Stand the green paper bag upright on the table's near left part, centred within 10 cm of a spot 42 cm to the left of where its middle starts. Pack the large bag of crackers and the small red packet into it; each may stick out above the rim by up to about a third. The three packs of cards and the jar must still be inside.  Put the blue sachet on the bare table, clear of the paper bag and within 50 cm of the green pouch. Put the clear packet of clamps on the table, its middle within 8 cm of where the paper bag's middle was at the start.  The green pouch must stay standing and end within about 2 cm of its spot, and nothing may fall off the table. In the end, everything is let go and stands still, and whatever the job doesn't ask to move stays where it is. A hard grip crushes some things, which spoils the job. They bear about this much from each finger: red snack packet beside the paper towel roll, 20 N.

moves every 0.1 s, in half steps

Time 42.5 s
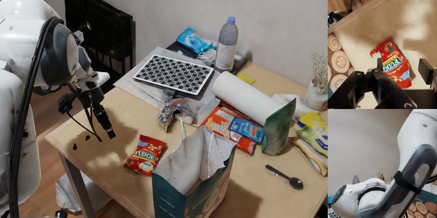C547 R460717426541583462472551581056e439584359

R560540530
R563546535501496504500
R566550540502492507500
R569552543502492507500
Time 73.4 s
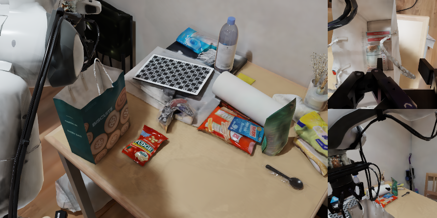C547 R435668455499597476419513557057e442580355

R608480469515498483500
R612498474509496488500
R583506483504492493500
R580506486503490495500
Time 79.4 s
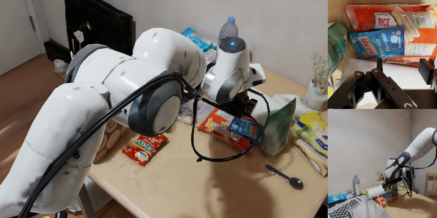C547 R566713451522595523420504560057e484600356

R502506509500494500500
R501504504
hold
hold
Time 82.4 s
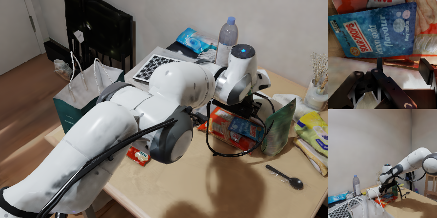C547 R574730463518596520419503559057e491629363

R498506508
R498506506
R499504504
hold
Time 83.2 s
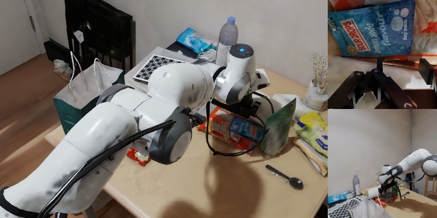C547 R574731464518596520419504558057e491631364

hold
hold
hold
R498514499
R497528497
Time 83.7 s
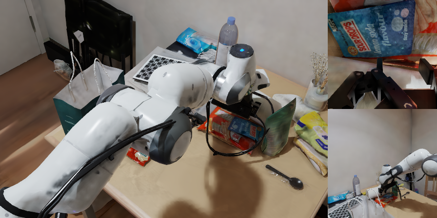C547 R574731464518596519419504558057e491631364

R494540492
R491544487
R484534475
R476520465
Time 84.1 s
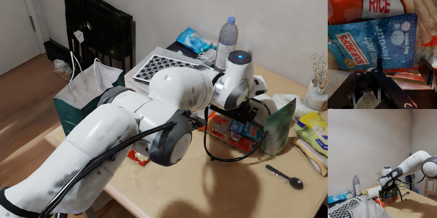C547 R573737462518597519419504558057e491632364

R467508454502498499500
R455506436
R442506421495490503500
R433506410493482504500
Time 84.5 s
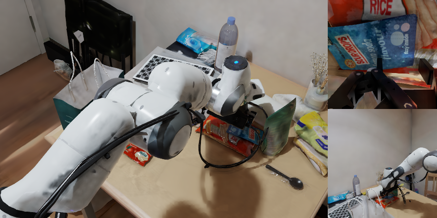C547 R570737458519596520418504558057e490625363

R425504399492470506500
R421504394492462506500
R416502387492460506500
R413502384492462506500
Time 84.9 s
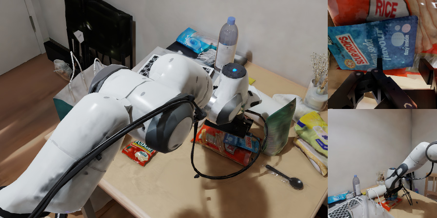C547 R564738447514597518412504546057e490614359

R418500395492468506500
R420500396493470504500
R423498401493470504500
R428498406493472502500
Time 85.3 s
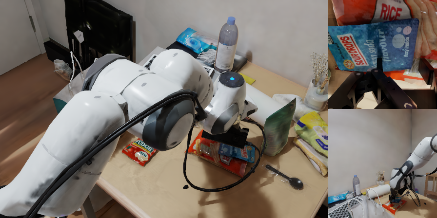C547 R557738435510598516407504536057e490605354

R441498426496476501500
R447498434498478501500
R453498444498480499500
R456498447498480499500
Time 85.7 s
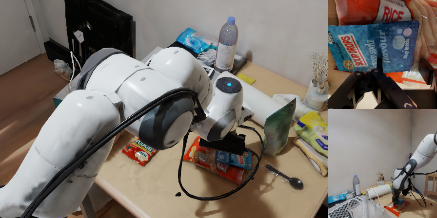C547 R552738427508599514405504530057e489600351

R461498452498482499500
R464498457500482500500
R467498462500484500500
R468498465500484500500
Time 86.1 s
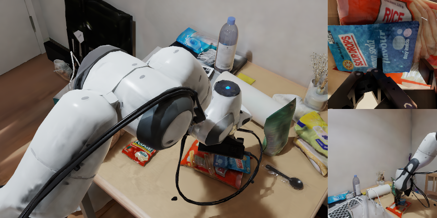C547 R550738423507599512404504527057e489597349

R469498467500484500500
R469498467500484500500
R472498472502486501500
R475498477502488499500
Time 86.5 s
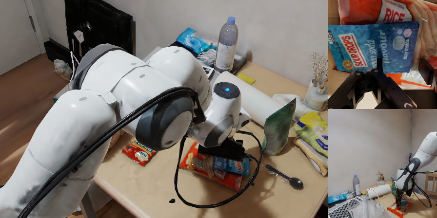C547 R549738420507599512403503524057e489596348

R476498481502490499500
R479498486502490499500
R478498488502490499500
R480498489502490499500
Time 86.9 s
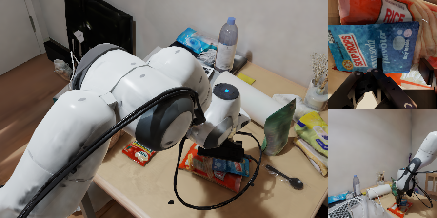C547 R548738419507599512403504523057e489595347

R480498489502492499500
R484498492
R491498495
R496498499
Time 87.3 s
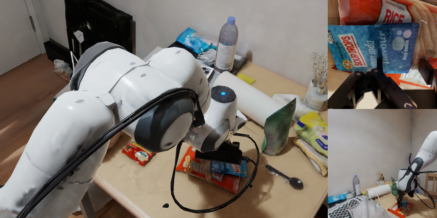C547 R546738418507599513402504520057e489594346

hold
R505500503
R505500503
R505500503
R505500503
R505500503
R505500503
R505500505
R505500503
R491500479500494500500
R475500452500486500500
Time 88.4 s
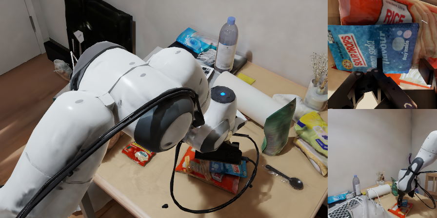C547 R546738417507599514402504519057e489593345

R473500447500486500500
R460500423498482501500
R452500409498478501500
R454500417498482501500
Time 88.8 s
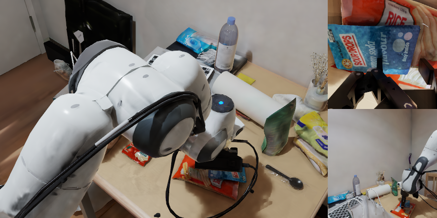C547 R543738410506599515401505510057e490590341

R449500410497480503500
R447500403497478503500
R454500417497480503500
R455500412496480501500
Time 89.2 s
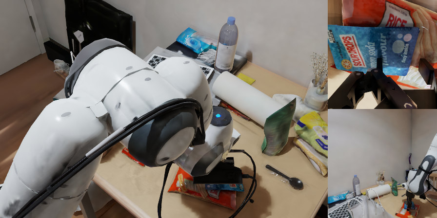C547 R538737399504599516400504501057e490586335

R458502416496482501500
R459502419498482501500
R467502437498488501500
R472502443498490501500
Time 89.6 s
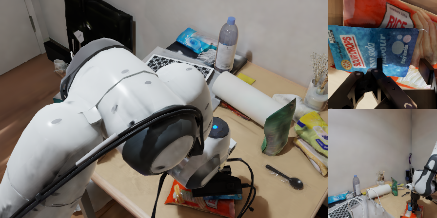C547 R535737391504599516400505493057e490583330

R475502448498490501500
R475502452498490501500
R479502455498492501500
R480502458498494501500
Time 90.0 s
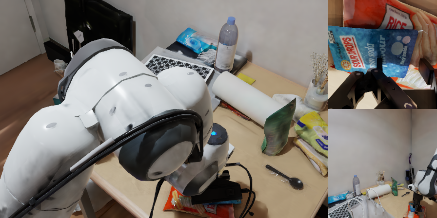C547 R533737386503599516401505489057e490582327

R481502462498494501500
R483502462498494501500
R483502462498494501500
R484502467498494501500
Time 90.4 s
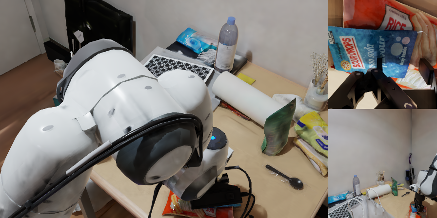C547 R532737383503599516401505487057e489581326

R487502472
R487502478
R490502483
R490502483
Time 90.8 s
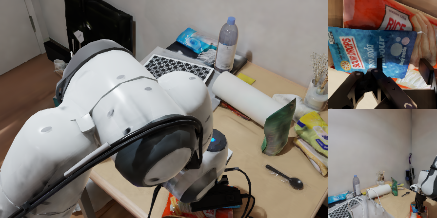C547 R532737382503599516401505486057e489581325

R491502485
R491502485
R492502490
R496502493
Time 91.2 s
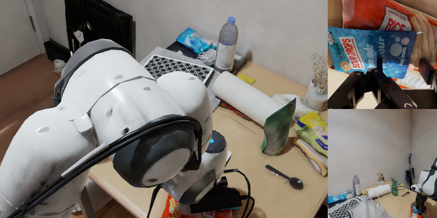C547 R531737380502599515401505485057e489580324

R497502497
hold
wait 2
R508456500
R514408502
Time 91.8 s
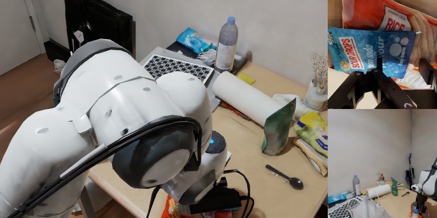C547 R530736380502599515401504485057e488579323

R522408502498518501530
R529418499496536501530
R527444501494548500526
R523464508495556503517
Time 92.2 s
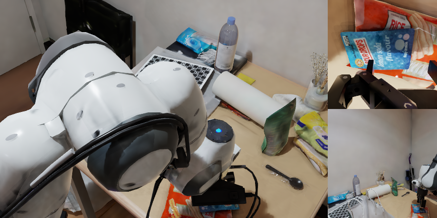C547 R534727378503599513400503499084e483575320

R524478512495560503507
R531482516495562503500
R538484520495564503500
R543484524495564503500
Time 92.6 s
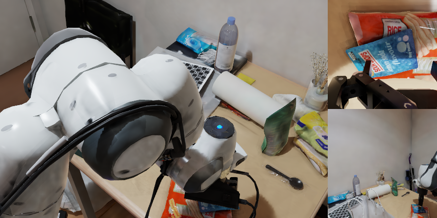C547 R537727377504599509404502527087e481574323

R545486524495564503500
R547488527495562503500
R547492527497562503500
R546496529497562503500
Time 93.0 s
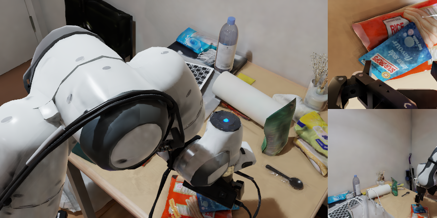C547 R541726376505600505415502553087e480575326

R546500529497564503500
R546502529495564503500
R546502531495564503500
R546502531495562503500
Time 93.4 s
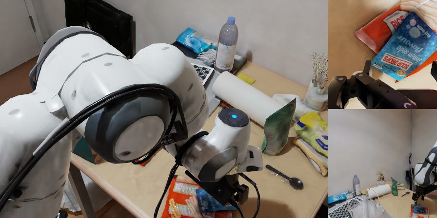C547 R546727376505600501434503575087e481577330

R546502531497562503500
R546502531497562503500
R546502531497560503500
R541500532497554503500
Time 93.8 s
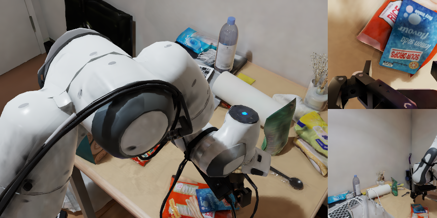C547 R551728376503600498458503591087e482579333

R537500533498546501500
R533500532498542501500
R531500531498542501500
R531498531498542501500
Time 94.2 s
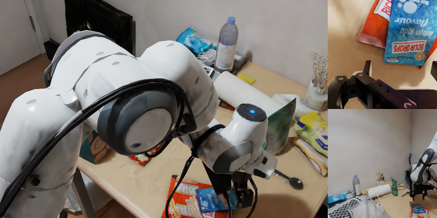C547 R554728376502600496476505597087e483581335

R527498530498534501500
R521496530499524502500
R515496531500514500500
R511494530500510500500
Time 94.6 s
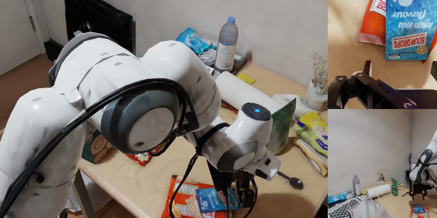C547 R556729376501600495485505599087e484582336

R509494529500508500500
R509494529500508500500
R507494527
R506498518
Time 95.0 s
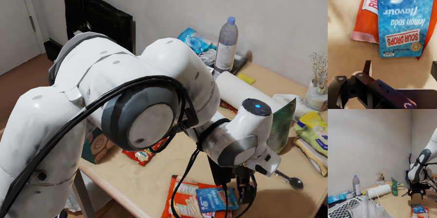C547 R557728380501600495488505599087e483583338

R504500507
hold
R501502496
hold
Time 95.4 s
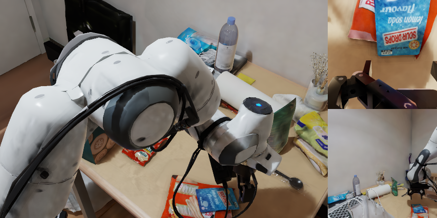C547 R557728380501600494489506599087e484584339

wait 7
R498522501
R497540503
R497556503
R503550505
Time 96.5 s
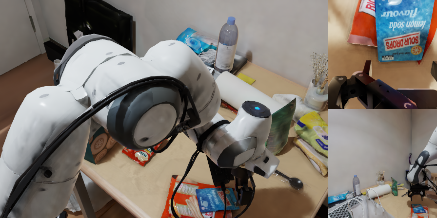C547 R556732379499600493488507599087e485585340

R508548508
R512542509
R514536510
R514532510
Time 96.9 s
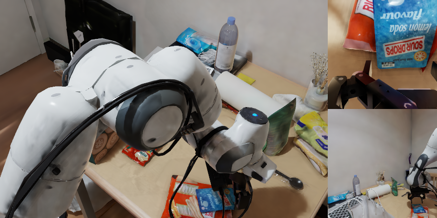C547 R555737379499600493489507599087e487588342

R514526510
R512524509
R512524509
R512526509
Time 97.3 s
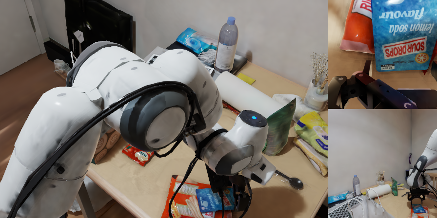C547 R556740379499600493489507599087e488590343

R512526509
R513520507
R513516507
R511510507
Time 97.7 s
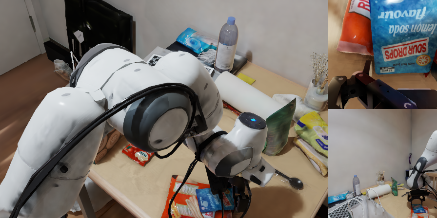C547 R556742380499600493489507599087e489591343

R511508507
R511508507
R511508507
R509508506
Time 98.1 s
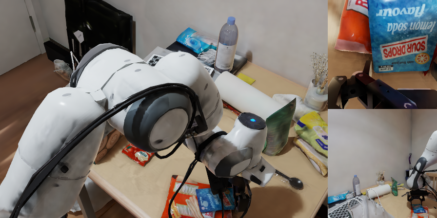C547 R556742380501600494489506599087e489592344

R505506503
R504506501
R502504499
R502504499
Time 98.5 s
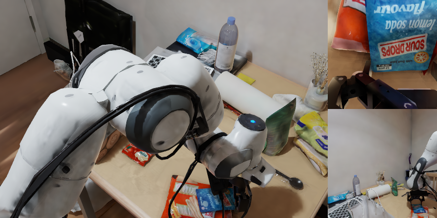C547 R557743381501600495489505599087e489592344

hold
hold
R498494499
R498494499
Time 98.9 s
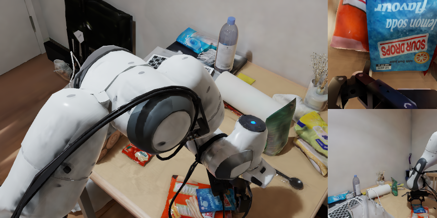C547 R557744381501600495488505599087e490593344

R498494499
R498494499
R498494499
R498494499500500500460
R496494499500500500460
R496496499500500500460
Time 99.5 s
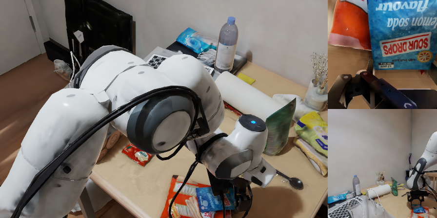C547 R558743381501600495488505599079e490593344

R496496499499500502460
R496496499499500502460
R496496499499500502460
R495498497
R495498497
R495500497
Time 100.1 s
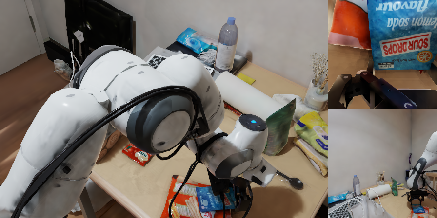C547 R558743381501600495488505599079e489592343

R495500497
R498462506
R502426517500504500490
R507426545502516499490
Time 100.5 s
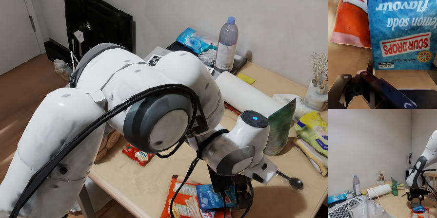C547 R558739382500600495489505599079e488591343

R512438571503526497490
R510466573503528497490
R513492582501532496490
R521506586501536496490
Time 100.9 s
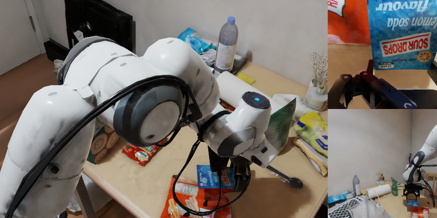C547 R557730392500600499501501600079e485588343

R527514586499536496490
R534522592499538496490
R535526588499538496490
R535528580499534496490
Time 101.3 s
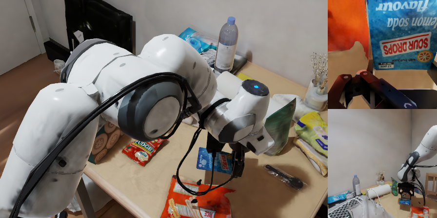C547 R559730404500600501517499598079e485592348

R532542558497524495490
R527552538497516495490
R524556525495510497490
R522554518495508497490
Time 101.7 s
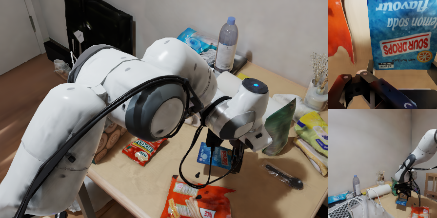C547 R560734409500600501523499597079e486597351

R521548516495506495490
R519536515497506495490
R517532513497506495490
R517532513497506495490
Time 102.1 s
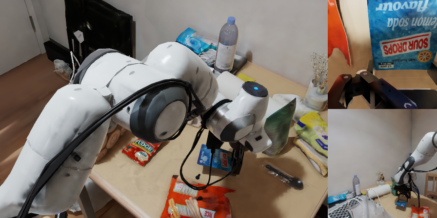C547 R561737410499600501524500597079e487600353

R515534512497506495490
R515538512497506495490
R516534510498504493490
R515528512498504493490
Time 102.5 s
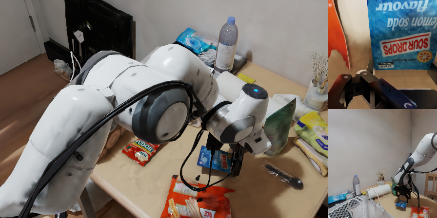C547 R560739410499600500524500597079e488601353

R515524512498504493490
R517520513498504493490
R517520513498504493490
R515520512498504493490
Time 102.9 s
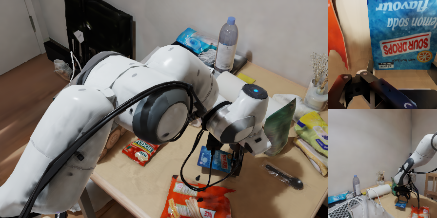C547 R561740410499600500524500597079e488602354

R514518510498504493490
R513514507500504494490
R510508503
R506502500
